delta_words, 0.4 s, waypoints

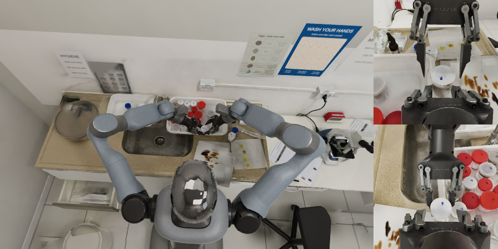R 127 1126 584, -49 87 7, 15 0 99, 61. L 119 1164 585, 74 67 -11, -14 0 -99, 35. Camera 1268, 1 88 48, 100 -1 0

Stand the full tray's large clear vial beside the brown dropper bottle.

R right 30 up 6 away 38 cw 12 open 1 L left 69 up 1 away 2 ccw 3 close 19
